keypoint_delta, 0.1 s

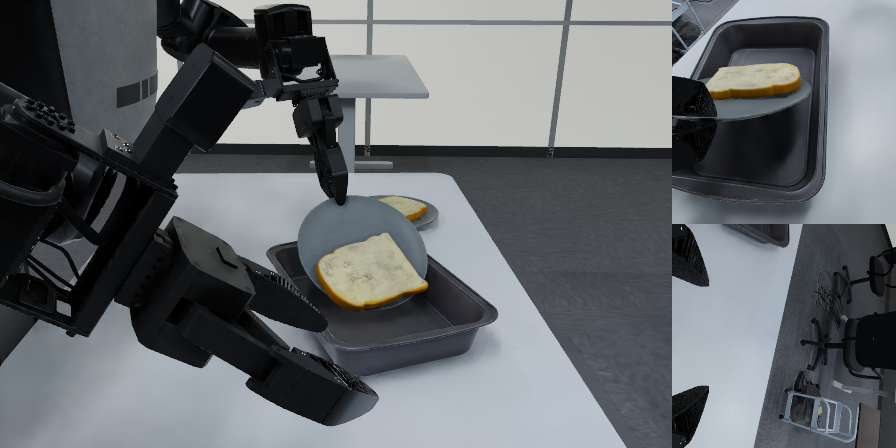R 14 259 388, 75 59 30, 35 3 -94, 92. L 6 329 962, 25 86 -43, -35 50 79, 3. Camera 478, 0 36 93, 100 0 0

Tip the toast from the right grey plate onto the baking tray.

L507481480496505509493512515
